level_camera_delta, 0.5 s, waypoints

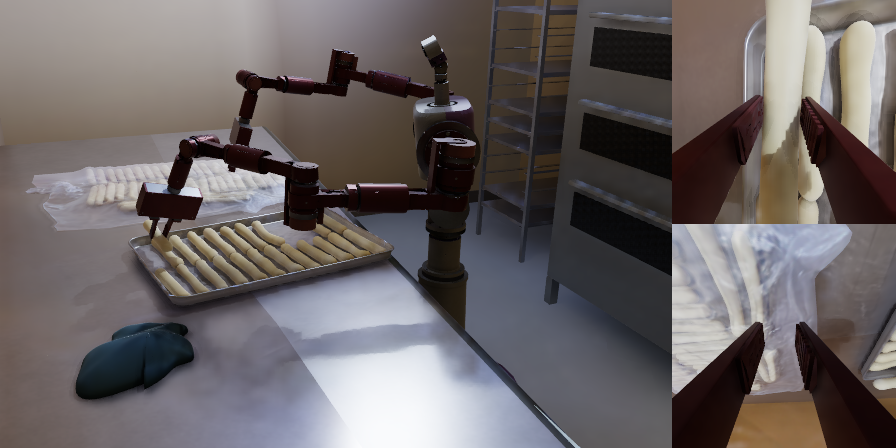R -358 630 2298, -29 95 -6, 24 1 -97, 25. L -503 697 1829, -40 89 22, 84 25 48, 29. Base. Camera 777, 0 34 94, 100 0 0

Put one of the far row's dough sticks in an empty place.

R500500500500500500499 L637490634500497503499 B500500500
